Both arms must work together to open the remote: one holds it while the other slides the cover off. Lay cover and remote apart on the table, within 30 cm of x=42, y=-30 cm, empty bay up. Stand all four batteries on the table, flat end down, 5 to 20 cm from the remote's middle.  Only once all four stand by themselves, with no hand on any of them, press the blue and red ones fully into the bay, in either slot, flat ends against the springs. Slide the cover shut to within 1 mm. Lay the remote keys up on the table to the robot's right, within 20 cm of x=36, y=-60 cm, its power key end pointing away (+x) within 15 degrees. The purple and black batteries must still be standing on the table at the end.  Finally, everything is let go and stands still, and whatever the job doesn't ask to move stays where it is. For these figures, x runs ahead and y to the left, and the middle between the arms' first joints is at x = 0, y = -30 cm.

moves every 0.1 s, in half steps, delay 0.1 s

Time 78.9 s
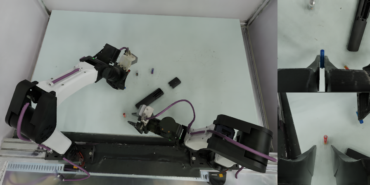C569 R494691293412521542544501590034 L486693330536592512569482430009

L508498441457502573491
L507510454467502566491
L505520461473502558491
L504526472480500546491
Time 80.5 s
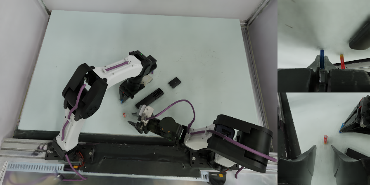C569 R494691293412521542544501590034 L485702317478596485568505427009

L518514503499494490491
L518514503499496490491
L520514503499496490491
L520514503499496490491
L518512503500496492491
L516510504500496492491
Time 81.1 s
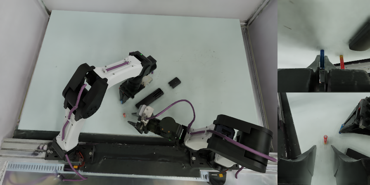C569 R494691293412521542544501590034 L485702317478596485569504427009

L515510502500498494491
L515508502500498494491
L513508500498498494491
L511508503498498494491
L511508503500498494491
L513508502
L511508503
L511508503
L511508503
L511508503
L511508503
L511508503
R493514504499502496500 L511506503501498496525
R488530510498502492500 L511504503501498496525
R488528508498502492500 L509504503501500496522
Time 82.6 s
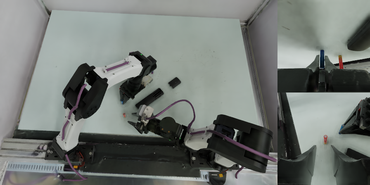C569 R494692293412522542544501590034 L488704317483597484570501429032

R486524508 L494492500
R484504509 L484468496500502506500
R482498510 L477450492499502511500
R484498509 L476434497500502508500
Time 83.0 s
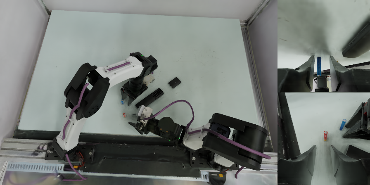C569 R494695293413525542544501590034 L490706318485598484571499429033

R484498509 L475416501504500505500
R485500506 L459398537524488489500
R493502504 L437380569544476472500
R498504501 L403370604570460456500
